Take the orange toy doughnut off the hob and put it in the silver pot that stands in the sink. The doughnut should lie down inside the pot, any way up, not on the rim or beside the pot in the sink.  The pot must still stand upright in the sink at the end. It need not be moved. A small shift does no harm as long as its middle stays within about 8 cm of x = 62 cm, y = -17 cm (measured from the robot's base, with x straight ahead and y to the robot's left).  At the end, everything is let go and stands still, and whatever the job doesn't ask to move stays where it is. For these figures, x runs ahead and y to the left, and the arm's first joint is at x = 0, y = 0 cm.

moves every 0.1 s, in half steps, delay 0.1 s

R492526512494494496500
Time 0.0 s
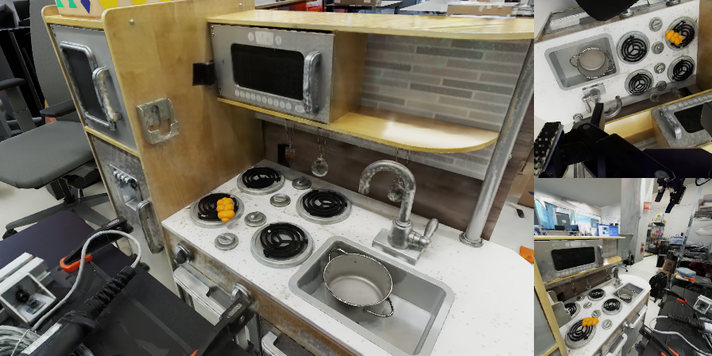C532 R496495333504595531439478576089e397419242

R484550524488488492500
R474592548478476488500
R470624566470468482500
R468644584466462482500
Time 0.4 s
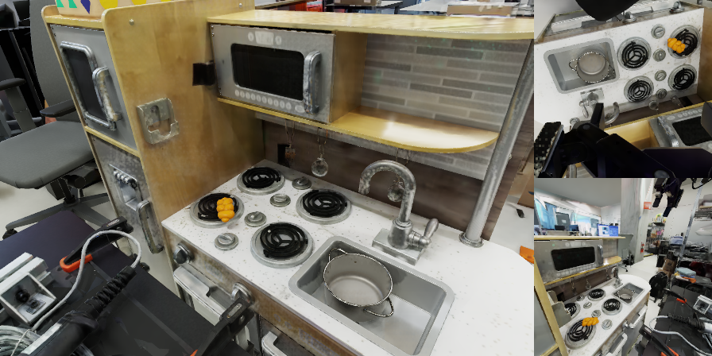C532 R492501337504597526434484573089e398418245

R470650592466460482500
R474650600470460484493
R478646604472460486493
R480644608476460490492
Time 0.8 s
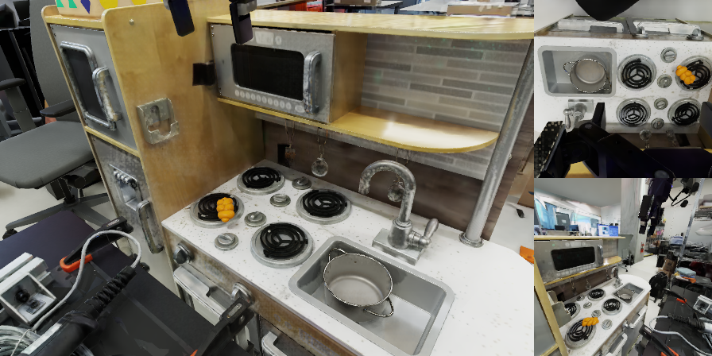C532 R485523349508599511419500559085e406416258

R482640612478460492500
R486638618482460494494
R488638622484460496500
R490640626488458498495
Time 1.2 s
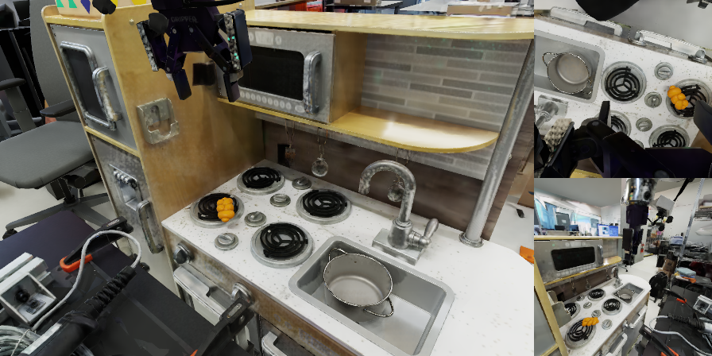C532 R479543363510600502409508540077e417417276

R490642628490458498500
R492644628494456500500
R492646628496454502500
R494650626498454504500
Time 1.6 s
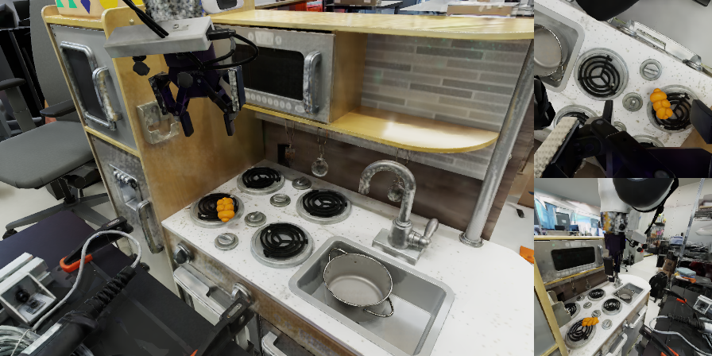C532 R474563379509600499403509521074e428426296

R496652624500452506500
R496658620504452506500
R496662616506452508500
R500656600510466508500
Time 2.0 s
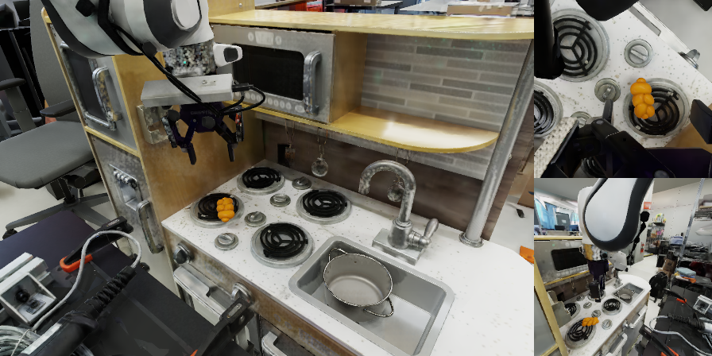C532 R470584394506600500400506499074e436440313

R504650588512478510500
R510622566512488508500
R514596550510492508500
R516556538508494504500
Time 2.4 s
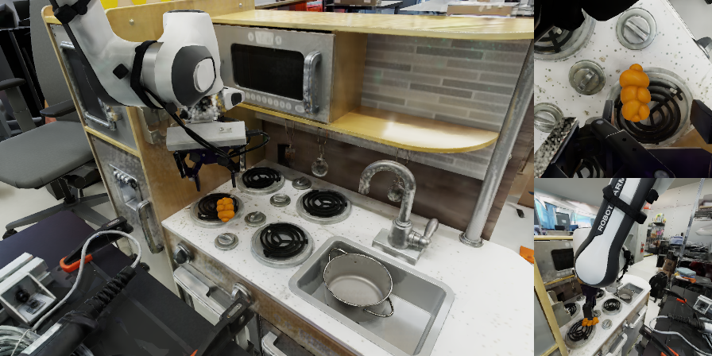C532 R468606402501600503401501489074e443456324

R514524530508496502500
R512504526506496500500
R508494522506496500500
R506494518504496500500
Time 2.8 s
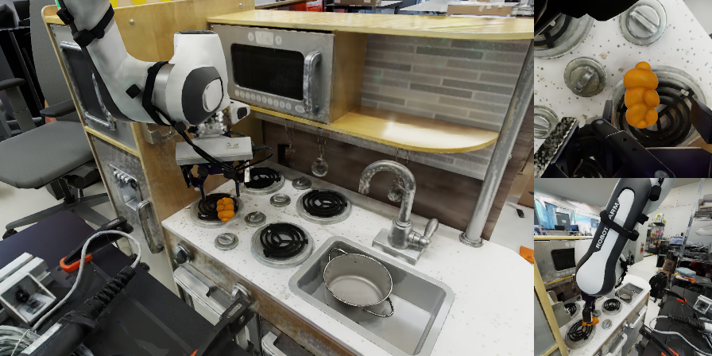C532 R470611405500600505401500488074e446462326

R506496514
R506498510
R504502504
R504504502
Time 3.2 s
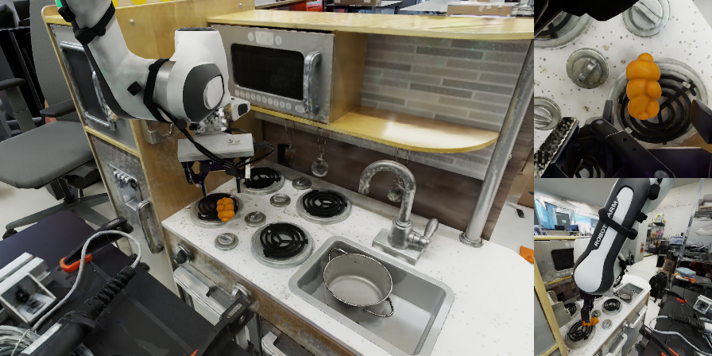C532 R470610407500600506401500487074e446462326

R502504500
hold
hold
hold
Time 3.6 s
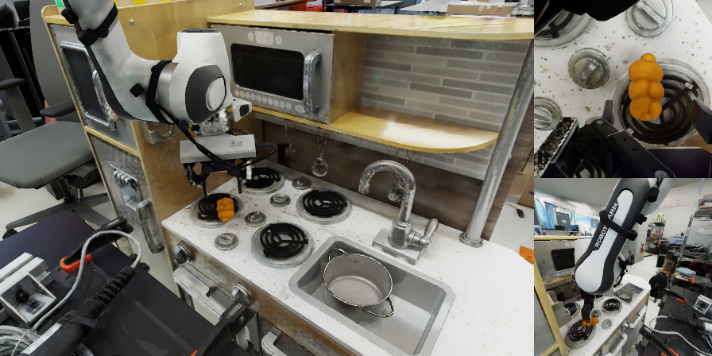C532 R470611407499600506401500486074e447463326

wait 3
R500520500
R500536500500498500500
R500546500
R500550502
R502546504
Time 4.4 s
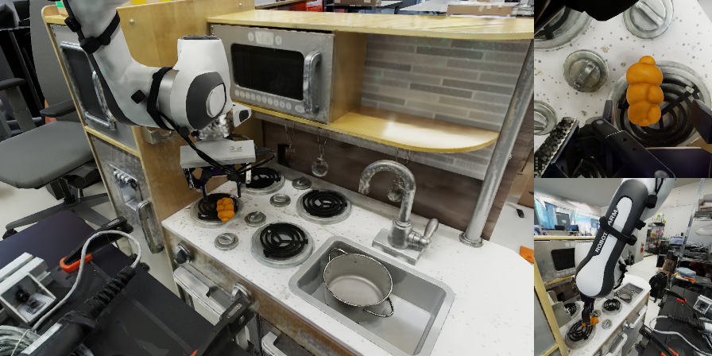C532 R470614406499600506401500486074e447465327

R506538506
R508530506
R508522506
R508520504
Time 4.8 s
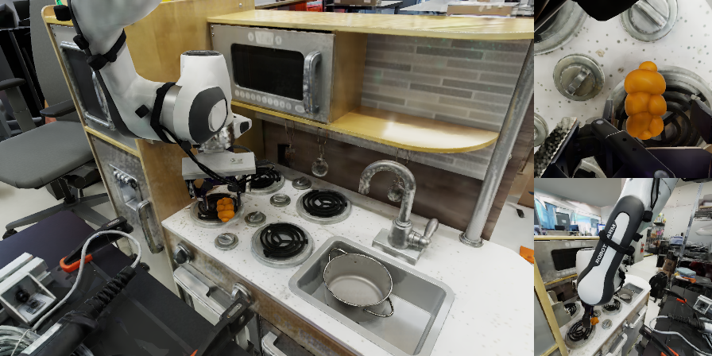C532 R469620407498600506401499486074e448470328

R508520502
R506520502
R506518502
R506512502
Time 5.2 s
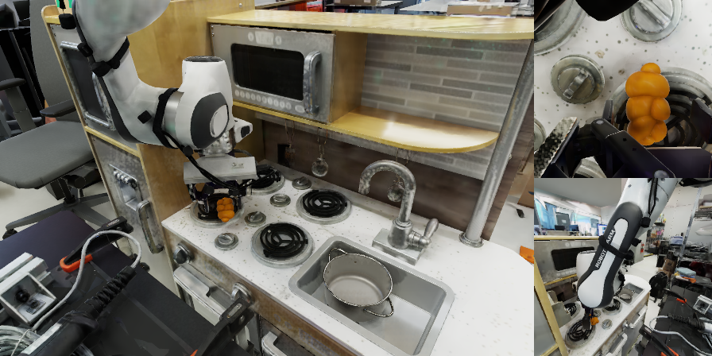C532 R469622407498600506401499486074e449472329

R508508502
R508504502
R506502500
R506502500
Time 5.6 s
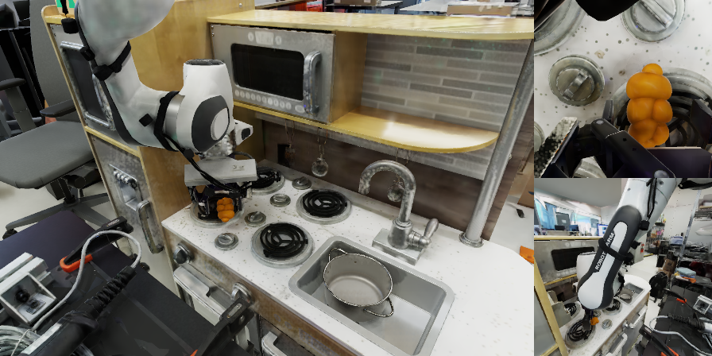C532 R470623407498600506401499486074e449473329

R504502500
hold
hold
hold
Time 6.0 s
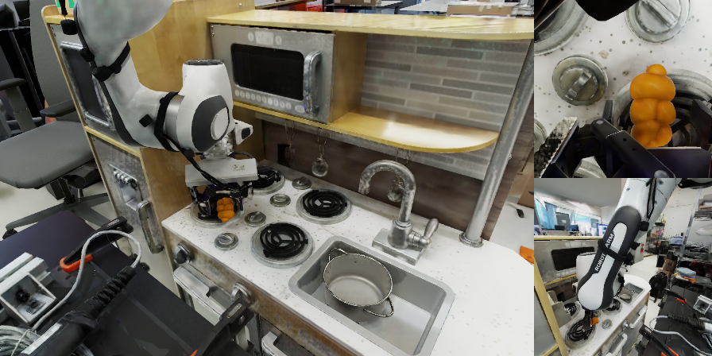C532 R470623407499600506401500485074e448473330

hold
hold
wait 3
R500500500500500502460
R500500500500500502460
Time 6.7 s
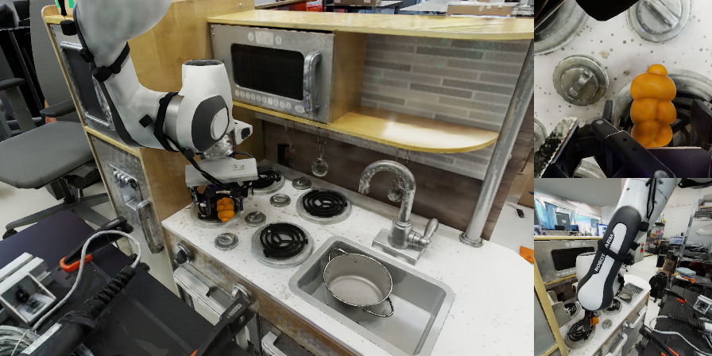C532 R470624407500600506401501485072e448473330

R500500500500500502460
R498500500500500502460
R498500498500500502460
R500502496500500502460
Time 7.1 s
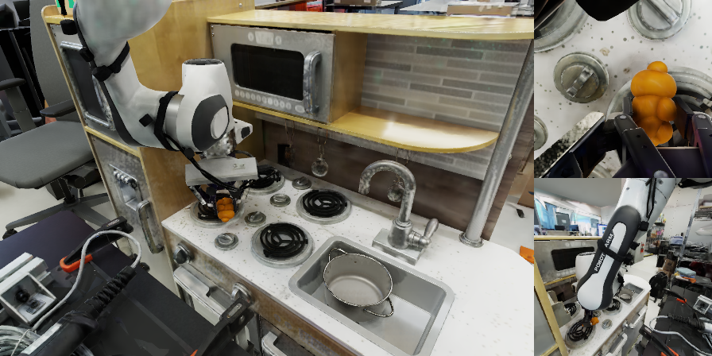C532 R470623408500600506401501485042e448473330

R498502494500500502460
R498504494500500502460
R496504496500500502460
R496504496
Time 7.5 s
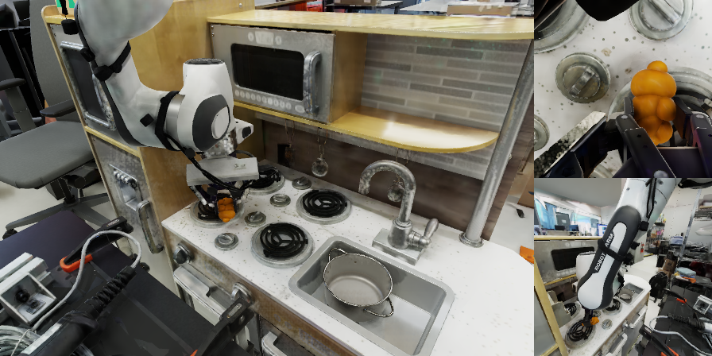C532 R471623408499600507401500485041e448473330

R496502496
R496502496
R496502496
R498480492
R500458488
R514424462500514500490
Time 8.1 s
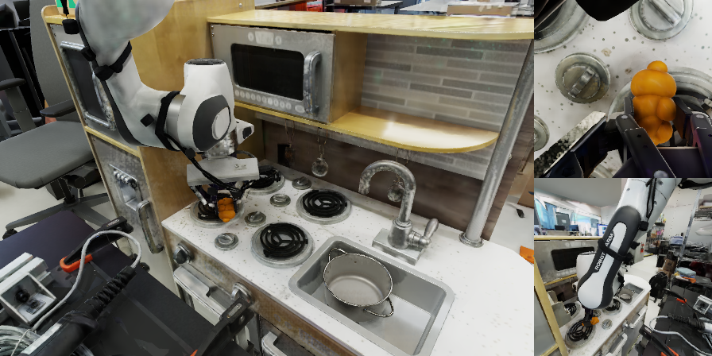C532 R471623408499600507401500485041e449472329

R530390436500526498490
R558374406500540498490
R578370382500550496490
R598390368500558496490
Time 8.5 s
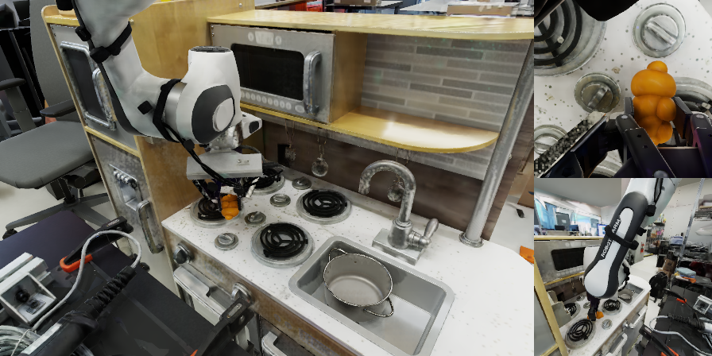C532 R476615401498600507400499496041e450465325

R608410364500560496490
R616436372500562496490
R624454384502562496490
R632470404502562496490
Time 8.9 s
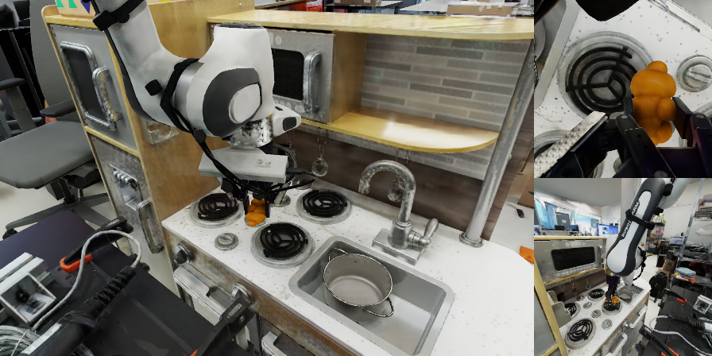C532 R493606381501600506403499523041e454454315

R638482418502562496490
R646496436502562496490
R654510454504562496490
R650530472502560498490
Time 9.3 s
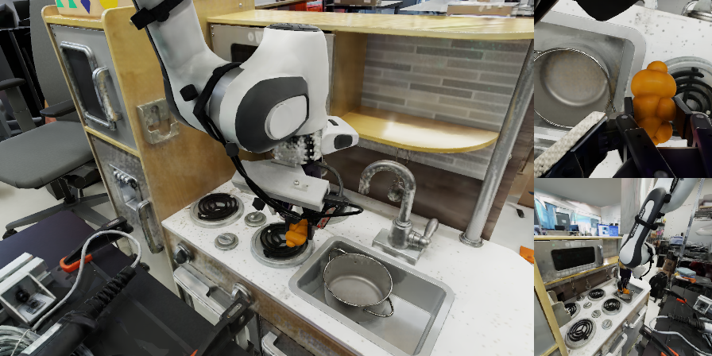C532 R514606366503600506413500550041e460454309

R642548484502556498490
R612554496500540500490
R584552506500526500490
R552532516498514500490
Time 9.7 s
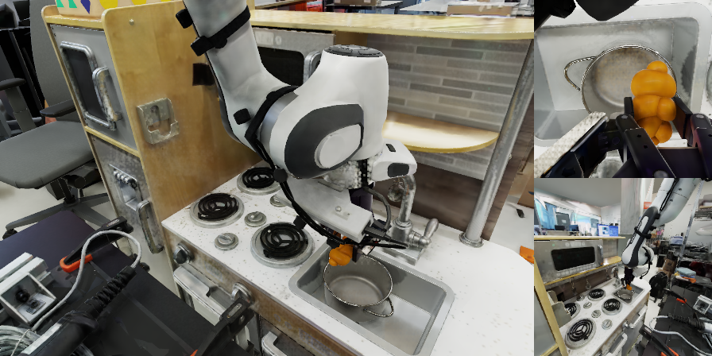C532 R532613359506600506427500568041e466463308

R532510520498510500490
R520492520498508500490
R516482518498506500490
R512478516498506500490
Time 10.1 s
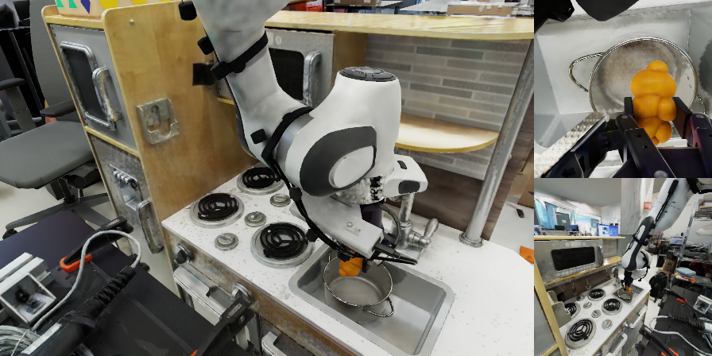C532 R536618359506600507429500570041e469469309

R510480514498506502490
R508482512
R504486506
R500492500
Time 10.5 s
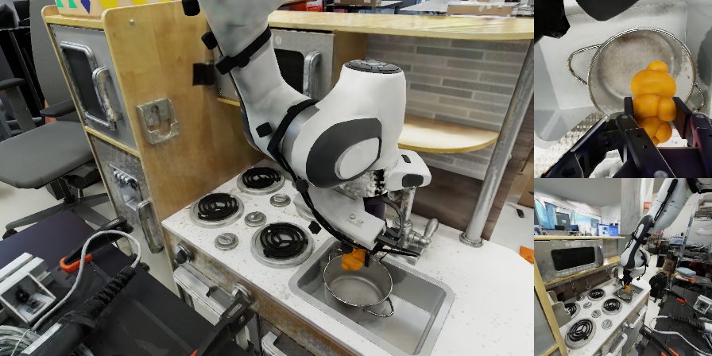C532 R537616362506600506430499572041e469469309

R498496496
R498496494
R498496494
R498496494
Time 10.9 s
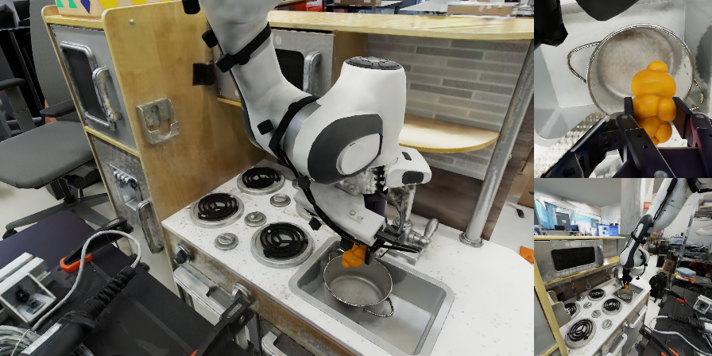C532 R538616362506600506431500572041e469469309

R498496496
R496496496
R496498496
R496498496
R496500498
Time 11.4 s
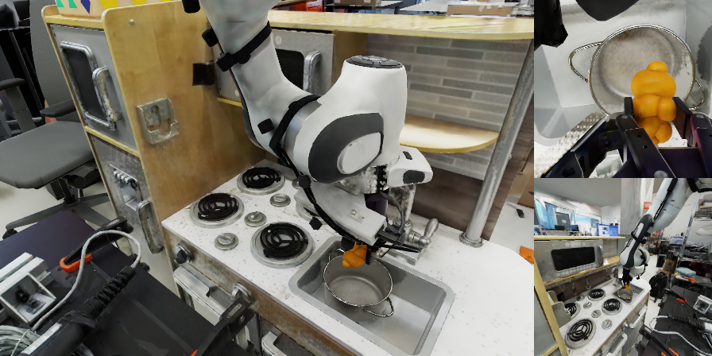C532 R538615362506600506431500572041e469469309

hold
hold
hold
hold
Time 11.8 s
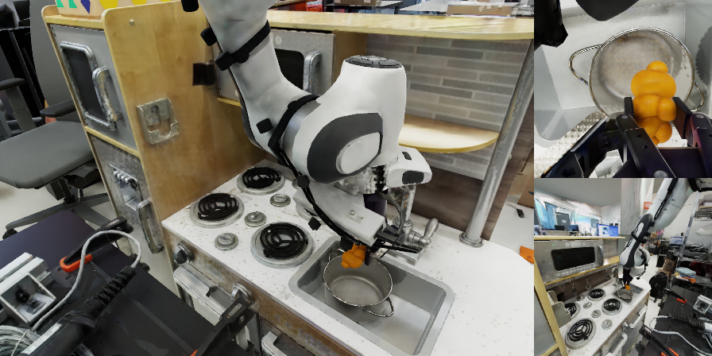C532 R537615361505600505431500572041e469469309

hold
R504530500
R506562500
R506586502
R510606504
R518608510
R524606514504500494490
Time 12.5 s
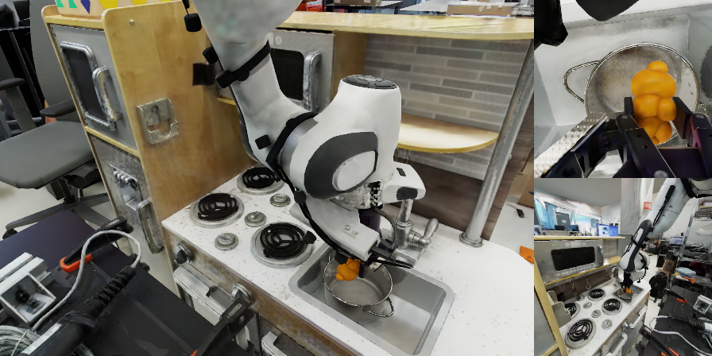C532 R535623359503600503431500572041e470474310

R526594516504500494490
R528584518506500492490
R528570518506500492490
R526560518506500494490
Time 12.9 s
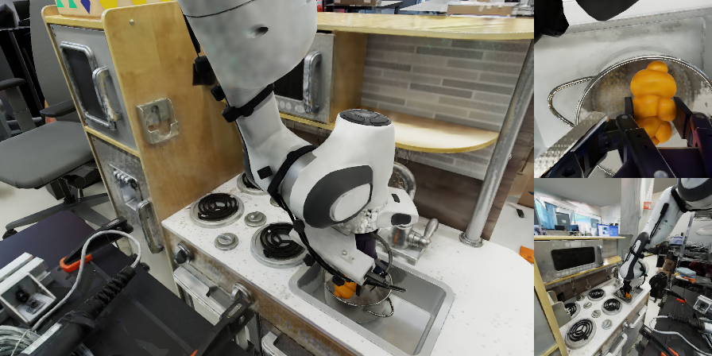C532 R535634359503600503431500572041e471483312

R524544516504500494490
R524532516504500494490
R522524514504500494490
R520520512504500494490
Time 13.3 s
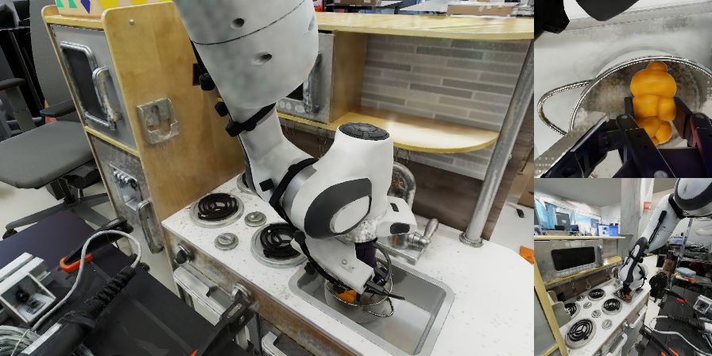C532 R536638360504600504431500572041e472487312

R518520510504500494490
R516520510504500496490
R514520508
R512516506
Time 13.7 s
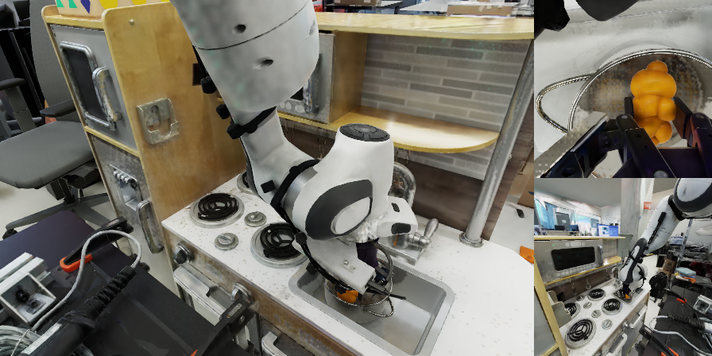C532 R537639361505600504431500572041e472489312

R508510504
R506502502
R502496500
R500494498
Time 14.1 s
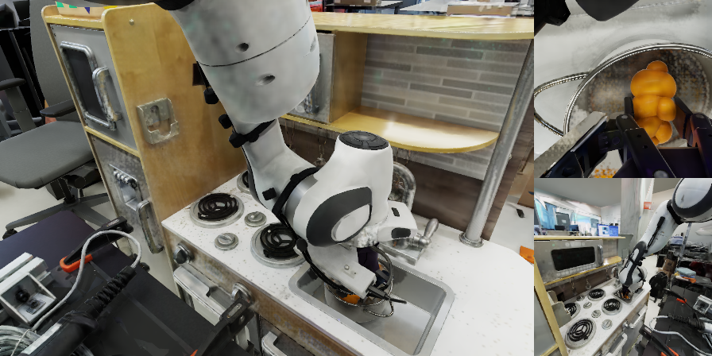C532 R538641362506600505431500572041e472492312

R498494498
R496494498
R494494498
R494494500
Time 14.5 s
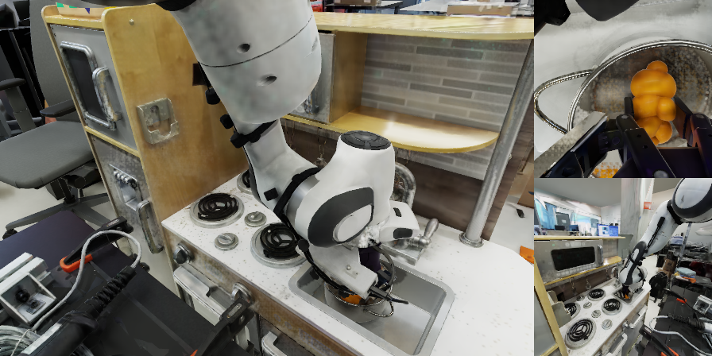C532 R539641361506600505431500572041e473492312

R494494500
R494496500
R494496498
R496496498
R496496496
R496496496
R496496496
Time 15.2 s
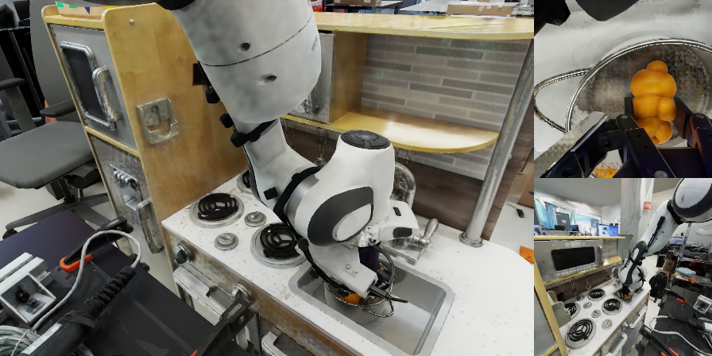C532 R538641362506600506431500572041e473491312

R496498496
hold
hold
hold
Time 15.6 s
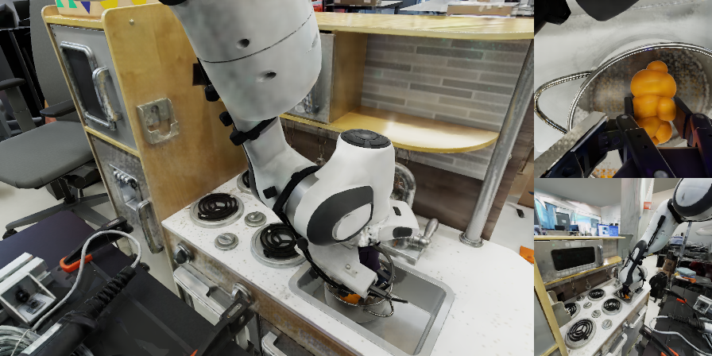C532 R538641361506600506431500572040e473491312

hold
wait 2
R500500502500500500514
R500498502500500500513
R502498502500500500513
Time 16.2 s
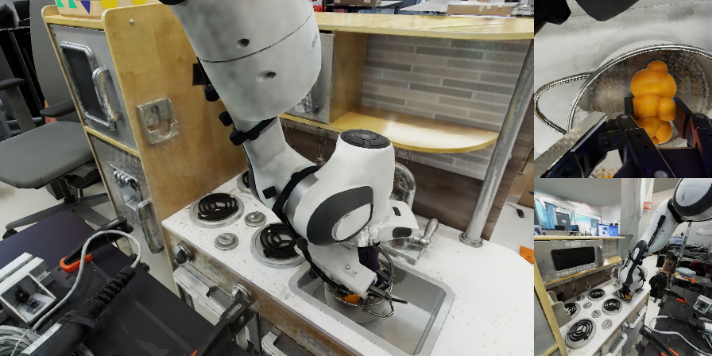C532 R538641361506600506431500572044e473491312

R502496500500500500507
hold
R500496500
R498474498
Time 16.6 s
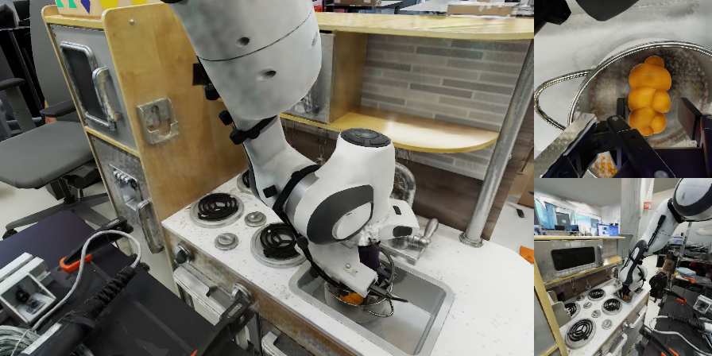C532 R538640361506600506431500572054e473490312

R498450498
R494414494
R492386492
R482368484498500502517
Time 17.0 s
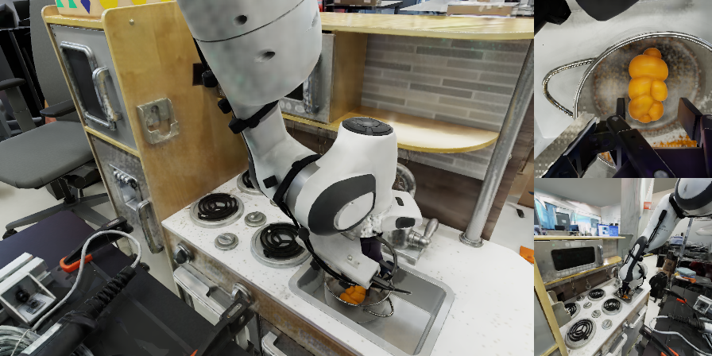C532 R539634362507600506431500572054e472485311

R474360476498500502517
R464362464496500504532
R456366454496500504524
R462406458496500504516
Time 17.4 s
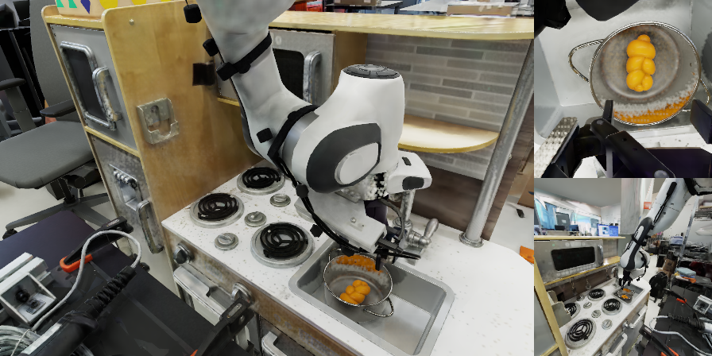C532 R538615361508599507430500572078e469469309

R470442466496502504507
R480476476
R488498484
R494506490
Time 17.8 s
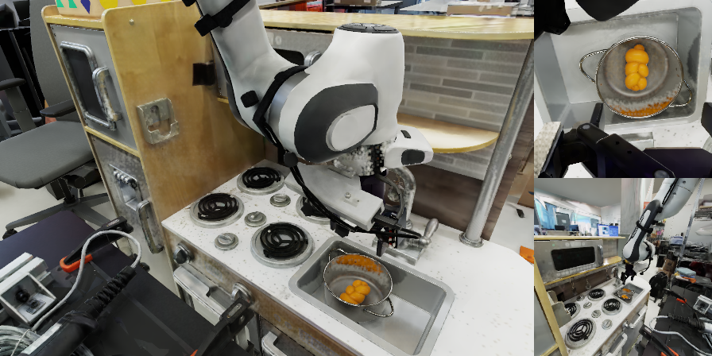C532 R534605358507600507430500572089e465458306

R498504494
R502502496
R504500498
R504500500
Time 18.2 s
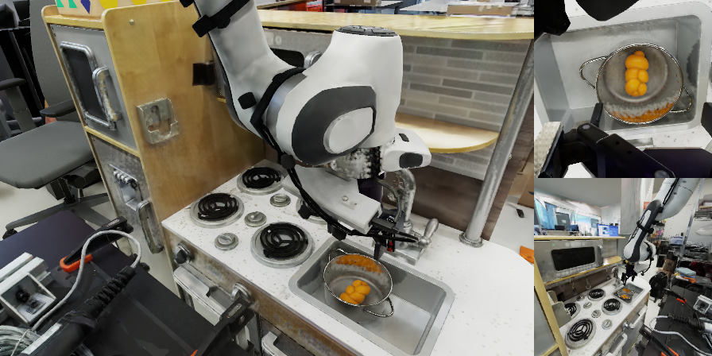C532 R533606356506600506430500572089e465458306

R504500502
R504500504
R502498506
R502500506
R502500506
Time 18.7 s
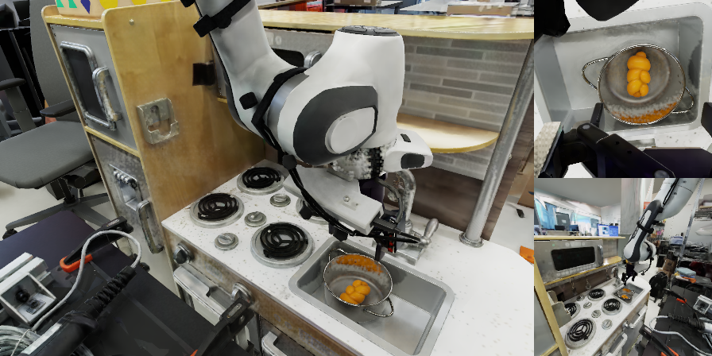C532 R534606356506600505431500572089e465458306

R502500504
hold
hold
hold
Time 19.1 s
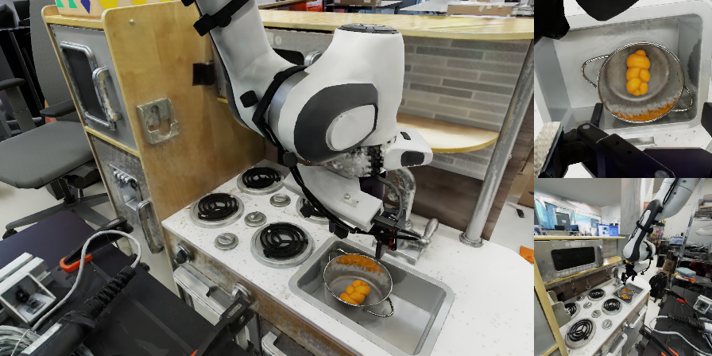C532 R534605357506600505430500572089e465458306

hold
hold
hold
hold
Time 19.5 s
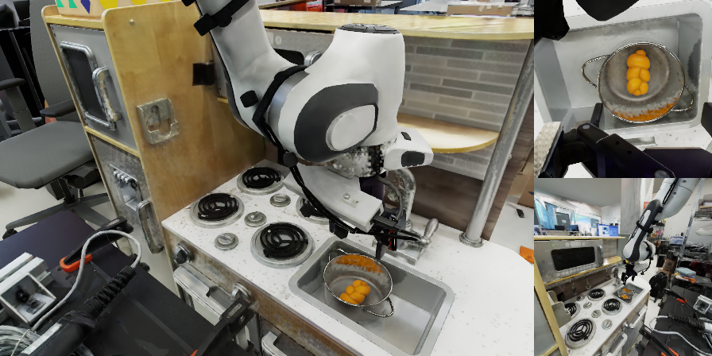C532 R534605356506600505431500572089e465458306

hold
hold
hold
hold
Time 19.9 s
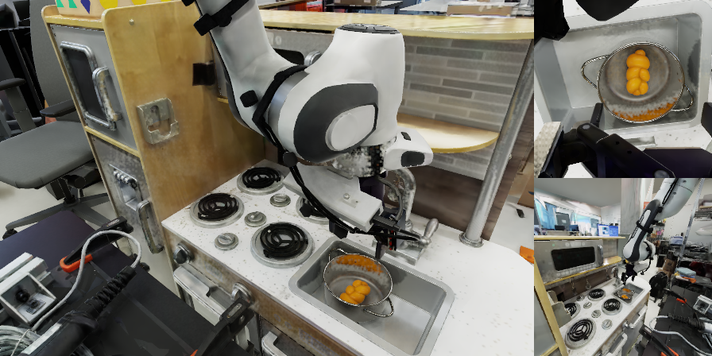C532 R534605357506600505431500572089e465458306

hold
hold
hold
